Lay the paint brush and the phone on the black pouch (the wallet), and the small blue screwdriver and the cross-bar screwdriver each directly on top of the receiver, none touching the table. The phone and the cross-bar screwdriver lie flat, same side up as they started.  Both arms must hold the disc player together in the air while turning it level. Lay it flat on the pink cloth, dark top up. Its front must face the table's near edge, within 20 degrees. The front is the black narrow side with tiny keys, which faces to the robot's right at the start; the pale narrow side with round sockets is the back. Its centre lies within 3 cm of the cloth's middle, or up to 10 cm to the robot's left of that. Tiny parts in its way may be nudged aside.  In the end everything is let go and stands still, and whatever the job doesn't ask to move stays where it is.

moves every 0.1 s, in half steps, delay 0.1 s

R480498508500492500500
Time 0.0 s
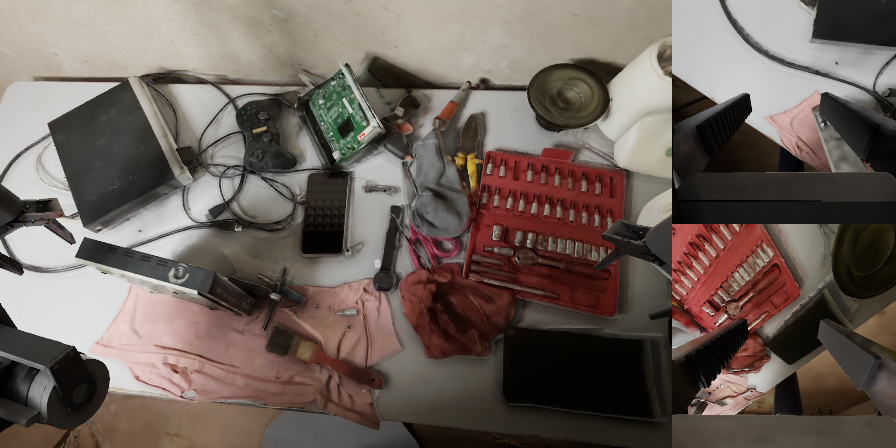C569 R580650279496600493562497421074e591624233 L373652297499599488581508558075e391625256

R460496518502482501500 L499496502
R428492533503466502500 L499496502
R400490545503452502500e466470537
R385490549507448505500e462468537
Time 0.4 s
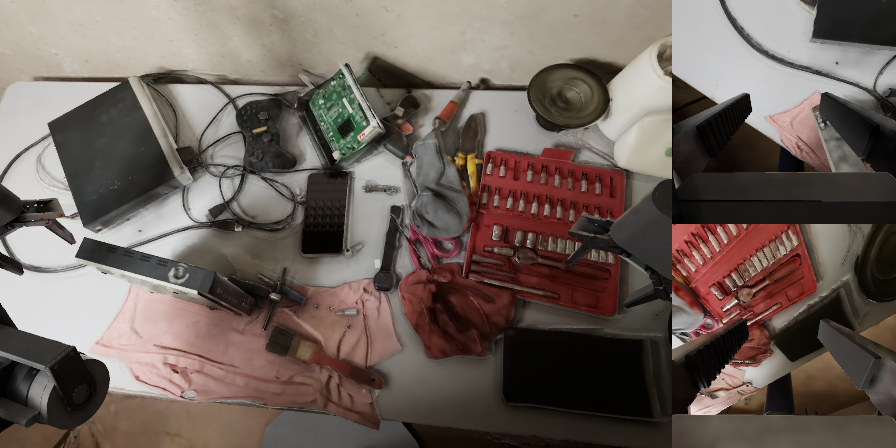C569 R569649283497600492575497434074e587622237 L373652297499599488581508558075e391625256

R388490548508450506500
R385492549511454505500
R381494548514456505500
R378498548515460506500
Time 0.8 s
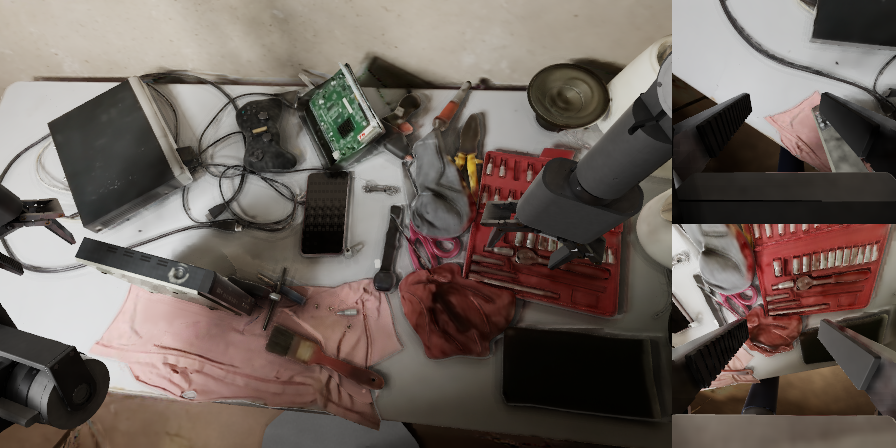C569 R545649293495600497594504465074e577617243 L373652297499599488581508558075e391625256

R378500548515464506500
R376504547517474504500
R376506547518484505500
R375512546517490507500
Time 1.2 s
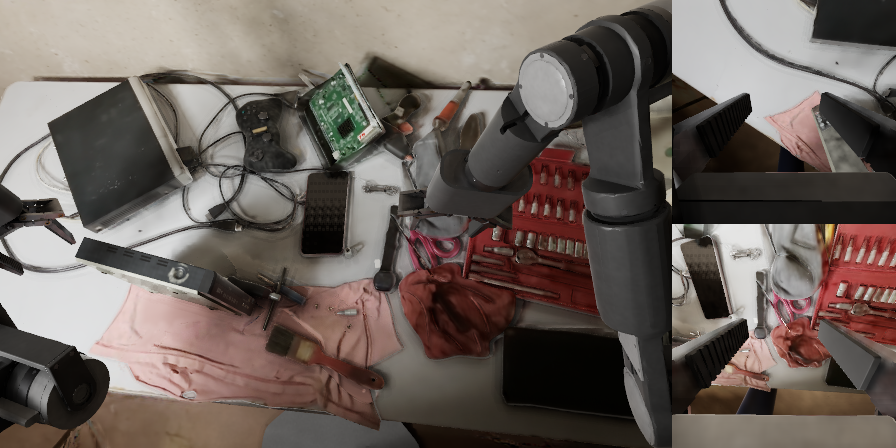C569 R519650304491599507599510488074e564615246 L373652297499599488581508558075e391625256

R375518546516496509500
R374528543514500508500
R378536541514500508500
R397552532510498507500
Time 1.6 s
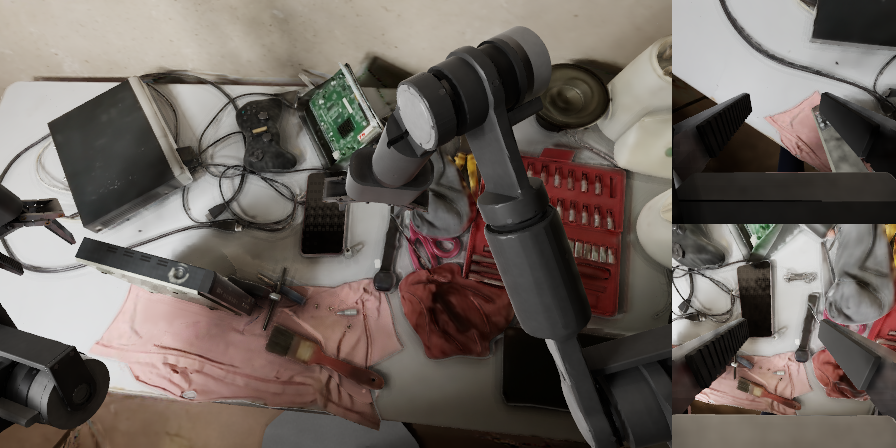C569 R491656316485597521598517492074e549615245 L373652297499599488581508558075e391625256

R415566523507498505500e470502491
R450556511e492500497
R485538504
R495516504
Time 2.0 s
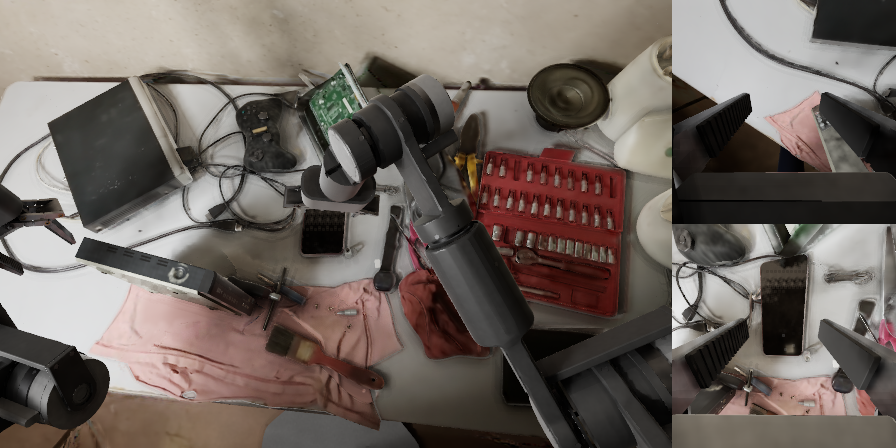C569 R480668319484596523598518493074e544616243 L373652297499599488581508558075e391625256

R496502502
R498496503
R498496503
R498496503
R499496502
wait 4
R498508503
R497518505
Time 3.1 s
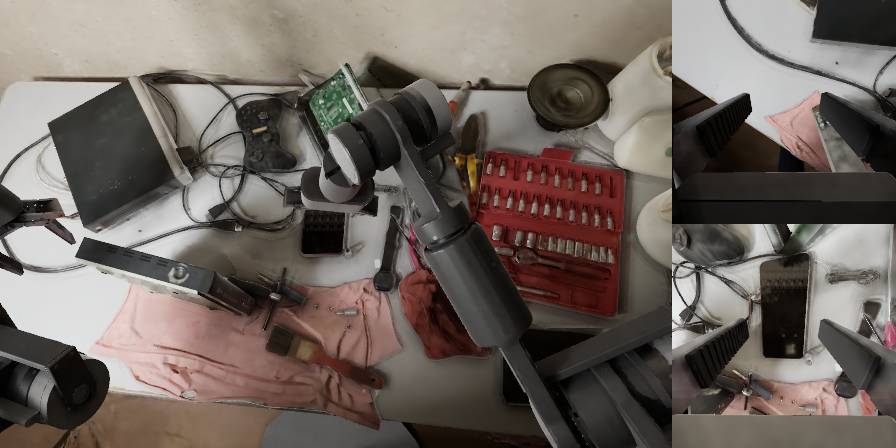C569 R480669320483596524598519493074e544616243 L373652297499599488581508558075e391625256

R498532503500502500500
R497540505
R497544500e510502500
R498544499e514502500
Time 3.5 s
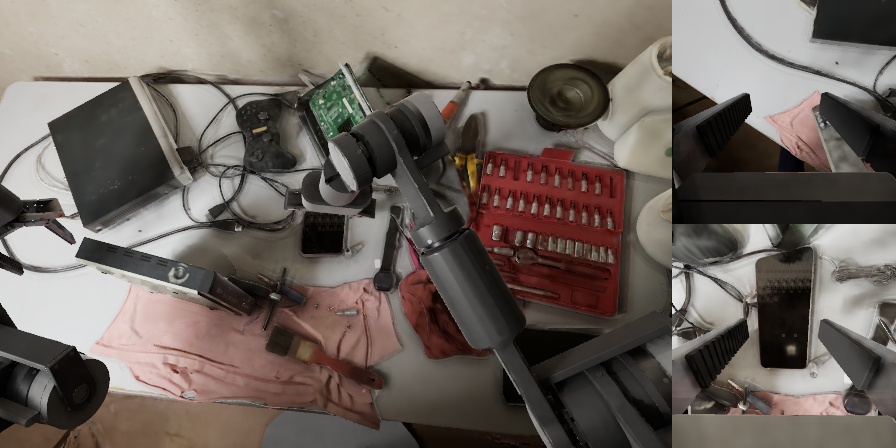C569 R478676321483596524598519492074e543618242 L373652297499599488581508558075e391625256

R502536501
R494522501
R491510499
R491504499
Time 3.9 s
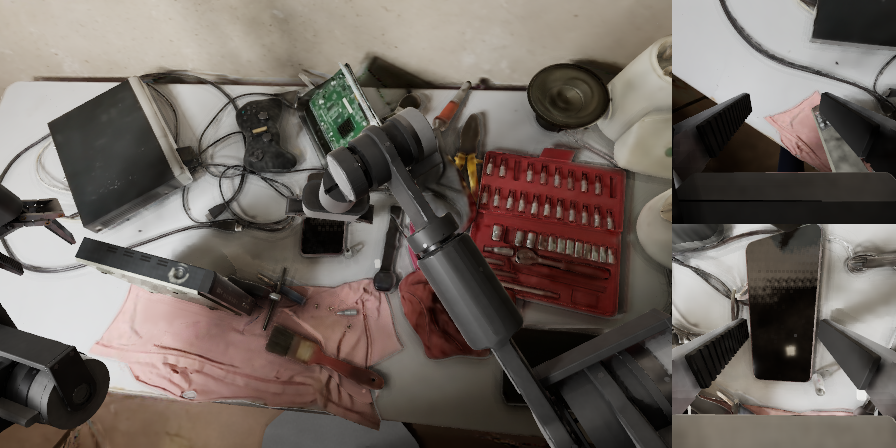C569 R478682322483596524598519492074e544618242 L373652297499599488581508558075e391625256

R496502499e504490508
Re507492507
R505500503
hold
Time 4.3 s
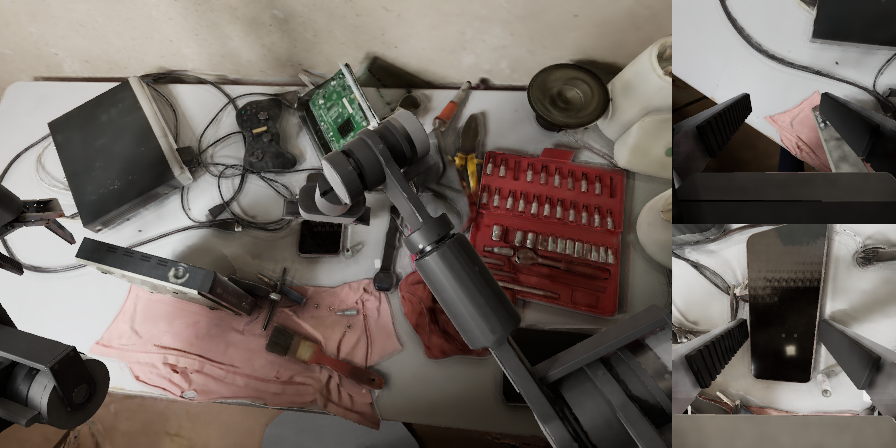C569 R477683321483596524598519492074e544617242 L373652297499599488581508558075e391625256

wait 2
R497498500500504500500
R496496502500508500500
R496500502
R497504500
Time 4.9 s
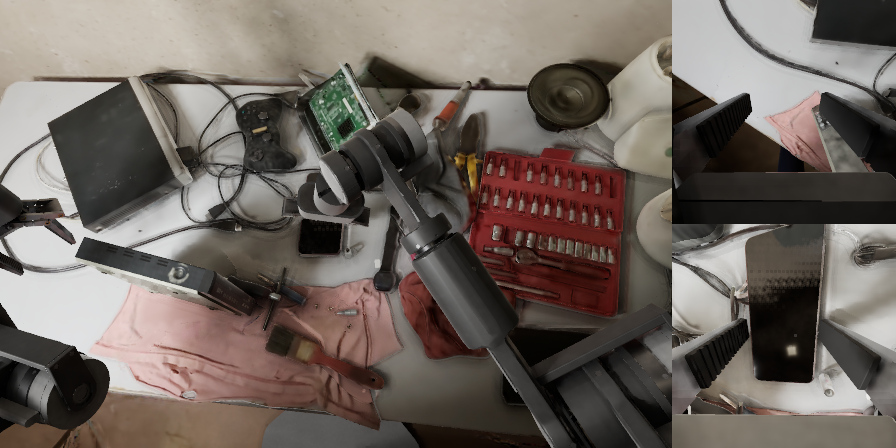C569 R476683321484596524598519489074e544617242 L373652297499599488581508558075e391625256

R500506500e510492507
R500508500e511490508
R505508503
R502504501
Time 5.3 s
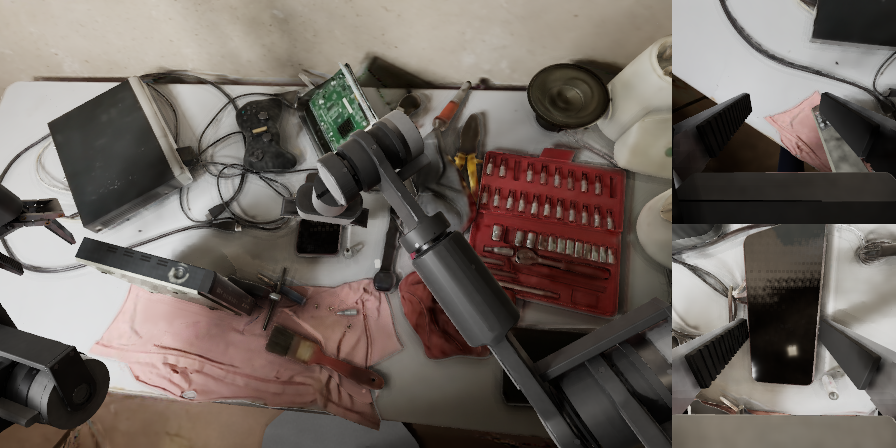C569 R476683322484596524597519488075e545616243 L373652297499599488581508558075e391625256

R498502499
hold
R498502499
R497504498e507490507
R497504498e509490509
hold
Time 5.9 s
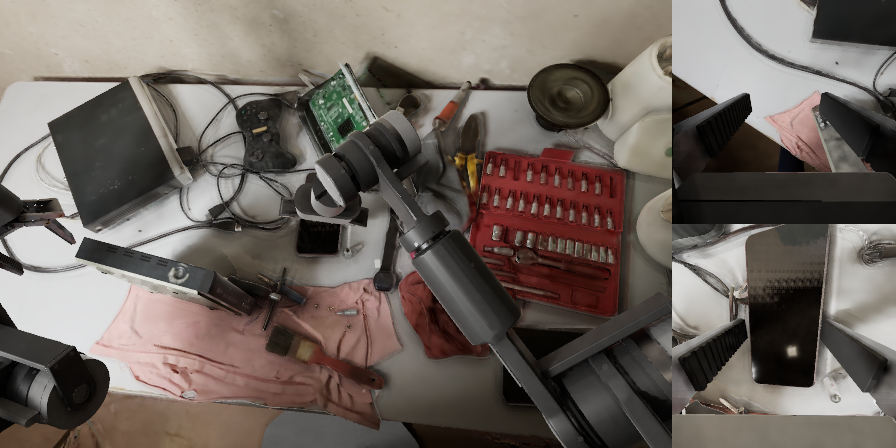C569 R475684322484596525598519489077e546615244 L373652297499599488581508558075e391625256

R498502499
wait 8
R498502499
hold
R500502500
R498504499
hold
Re504492505
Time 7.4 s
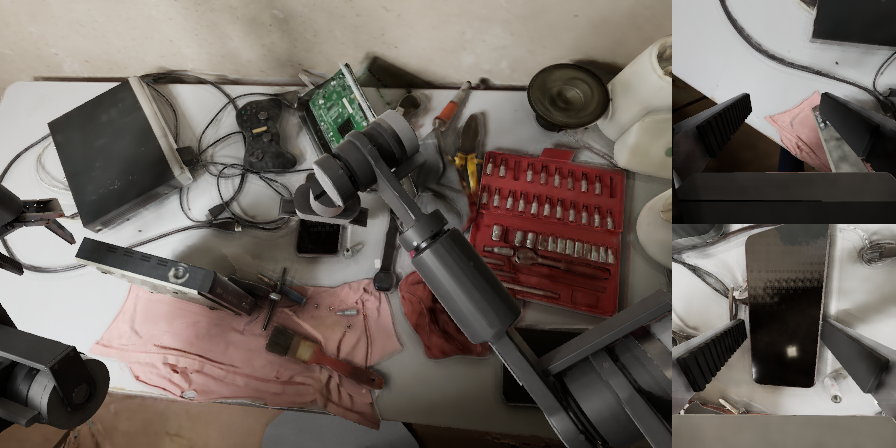C569 R475684322485596525598519489078e546614244 L373652297499599488581508558075e391625256

R500502500500500500507e504492505
hold
hold
hold
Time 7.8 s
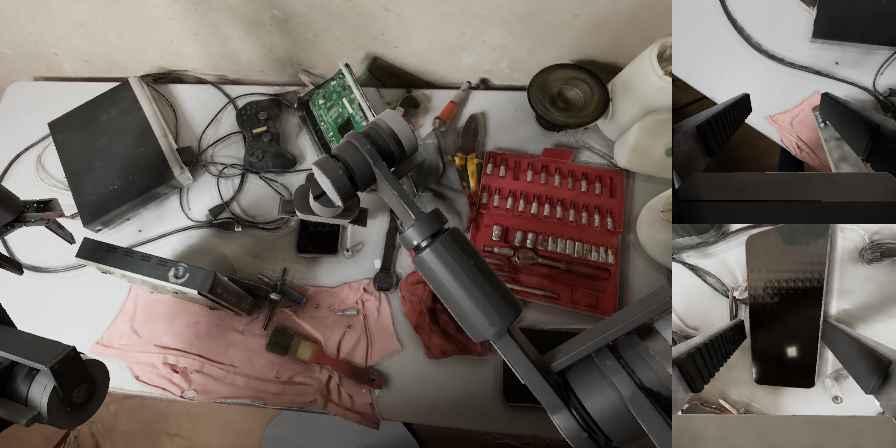C569 R475684322485596525598518489079e546613245 L373652297499599488581508558075e391625256

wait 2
R500504500498500496500
R500506500497500493500
R497506498499500492500
R497506498500500490500
R497506498498500489500
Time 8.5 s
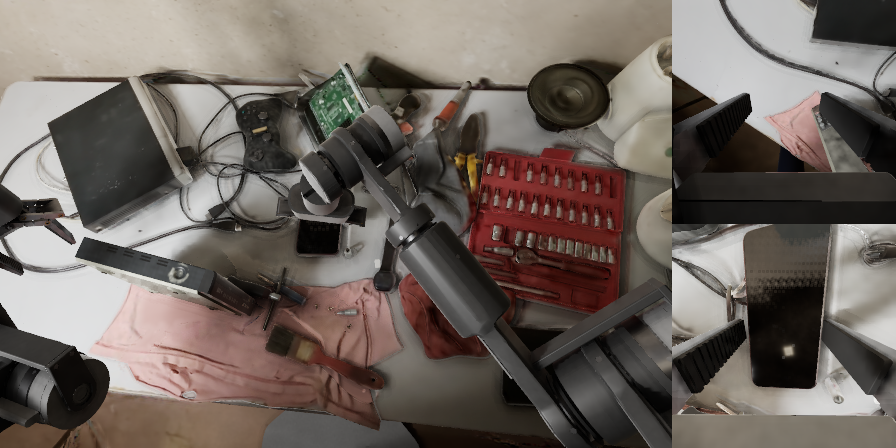C569 R475685322491597524599512489079e542610246 L373652297499599488581508558075e391625256

R498506499498498489500
R496502499500498493500
R497502498500500493500e487478508
R498504499499500492500e481472509
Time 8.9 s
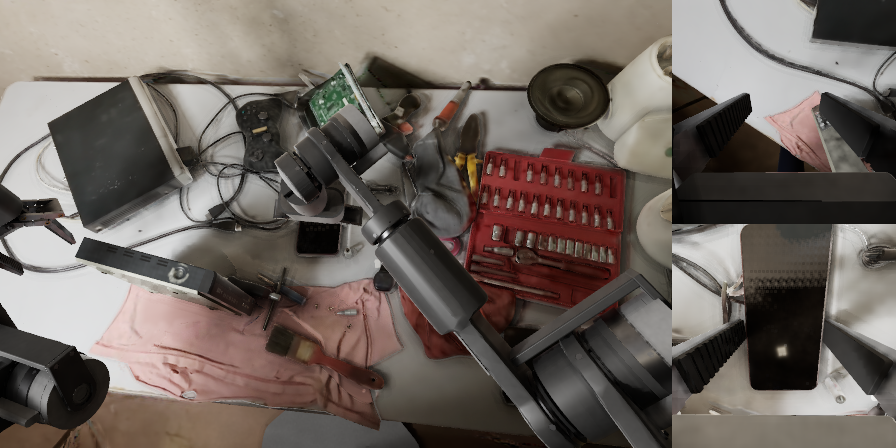C569 R475685322497597523599506489079e538607247 L373652297499599488581508558075e391625256

hold
R498502499
hold
hold
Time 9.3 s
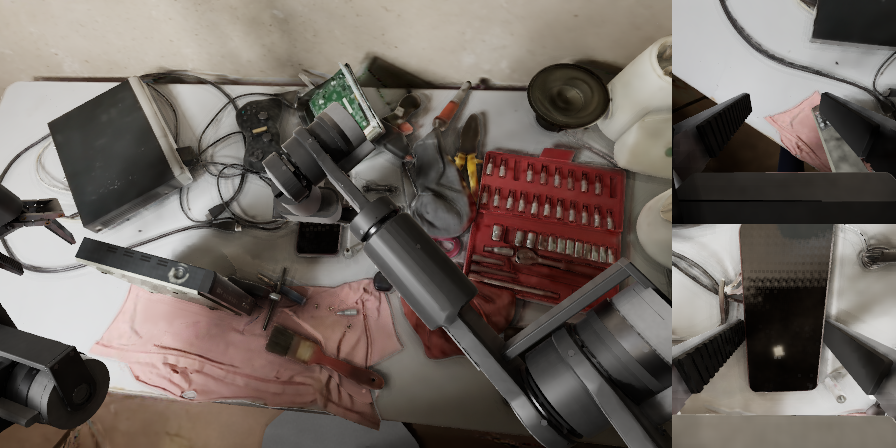C569 R475686322500597523599503489079e536604248 L373652297499599488581508558075e391625256

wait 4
R500502500500500500490
hold
hold
R499504494500500500483
R500500500500500500483
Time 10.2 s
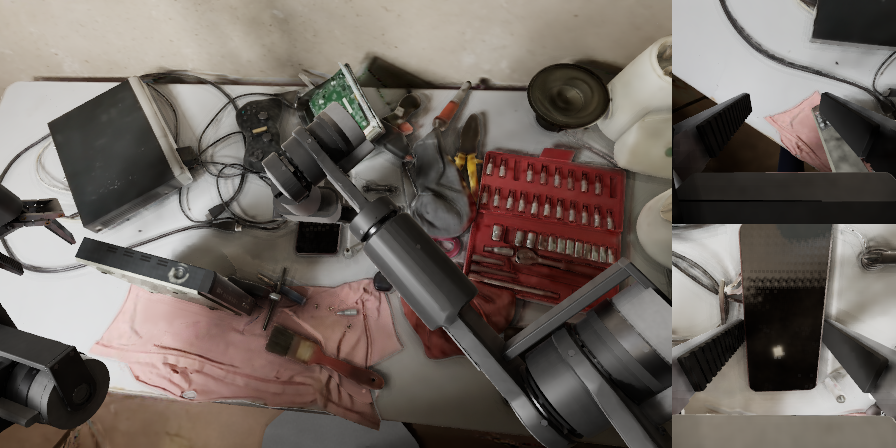C569 R475685321500597523599503489077e536604248 L373652297499599488581508558075e391625256

R500500500500500500483
R501496498
hold
hold
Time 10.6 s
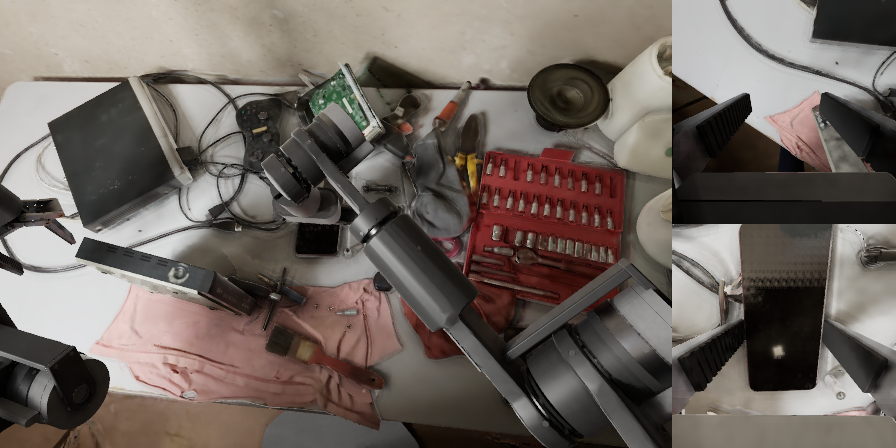C569 R475685321500597523599503489077e536604248 L373652297499599488581508558075e391625256

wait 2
R500492500
R500484500
R500468500
R499452502
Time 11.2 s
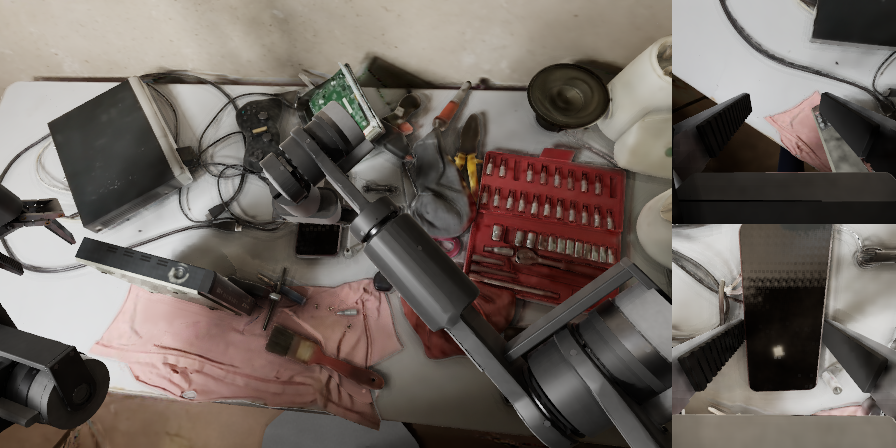C569 R476682321500597523599502489077e537604248 L373652297499599488581508558075e391625256

R499458504
R499466504
R499482502
R499494502
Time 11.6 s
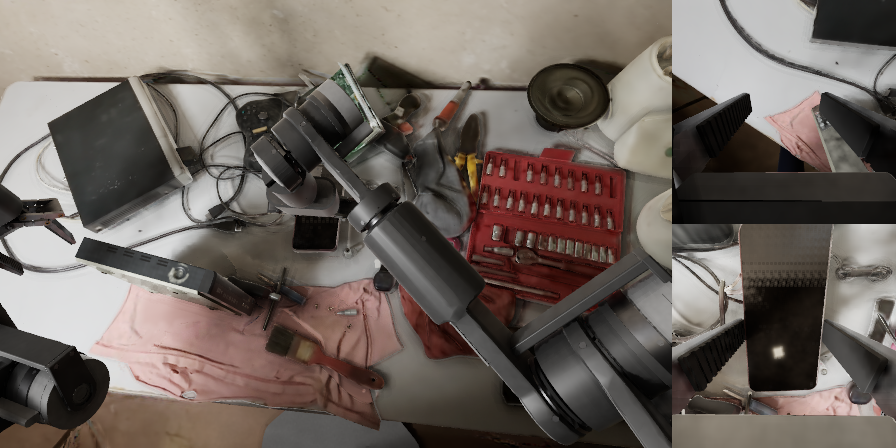C569 R475676321500597523599502489077e537602250 L373652297499599488581508558075e391625256

hold
hold
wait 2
R501480498
R501460498
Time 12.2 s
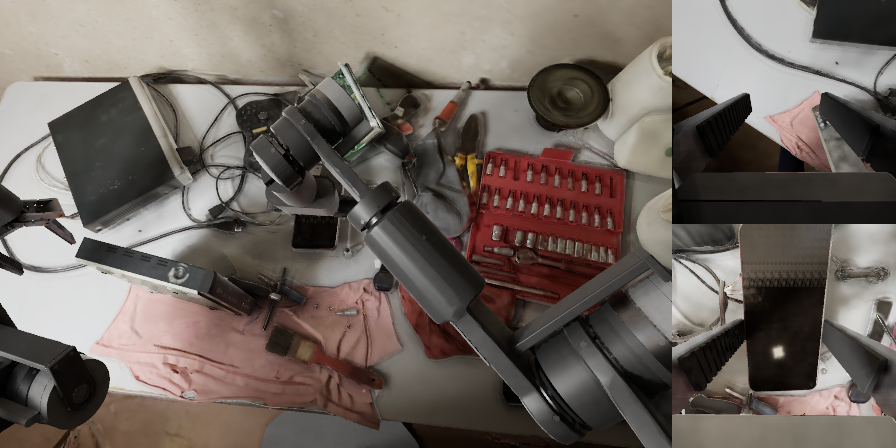C569 R476674320500597523599502489077e538600250 L373652297499599488581508558075e391625256

R510420497
R519388491
R535378488500490497490
R549380483495480494490
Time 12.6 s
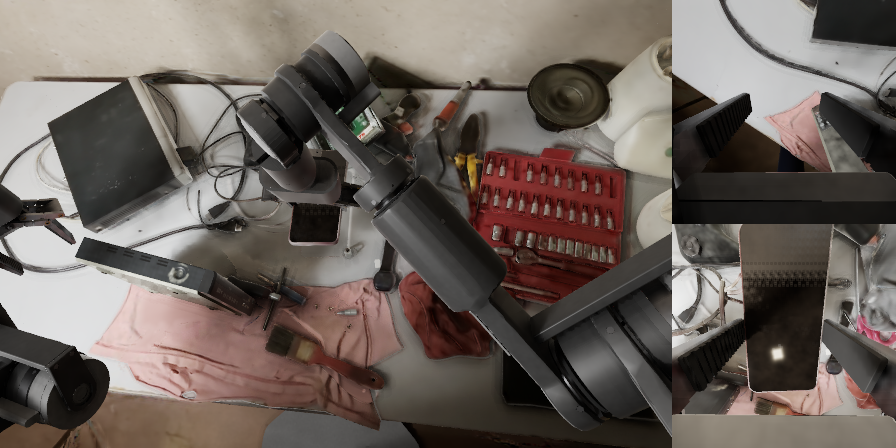C569 R478657318500598521600502491077e541595253 L373652297499599488581508558075e391625256

R561394479492462490490
R570406473492448487490
R581424472490442486490
R585436469488438486490
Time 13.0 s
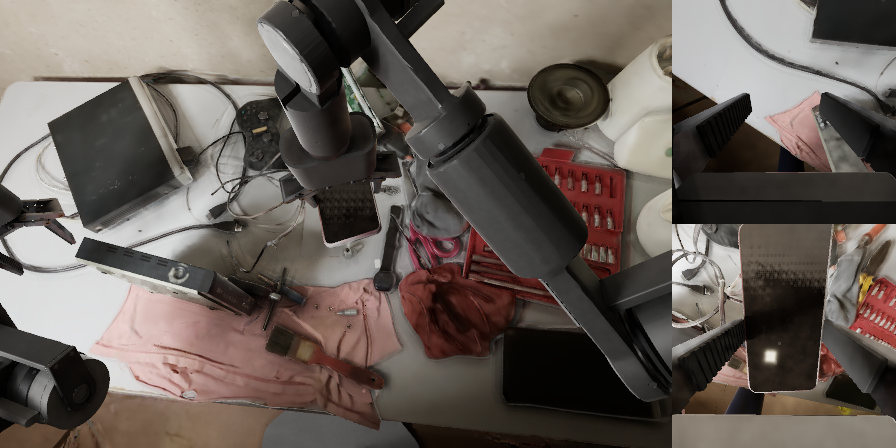C569 R491636311502599514597494524077e550585258 L373652297499599488581508558075e391625256

R586448468485436487490e565456512
R586458468484434488490
R589468465484434491490
R588474462483432493490
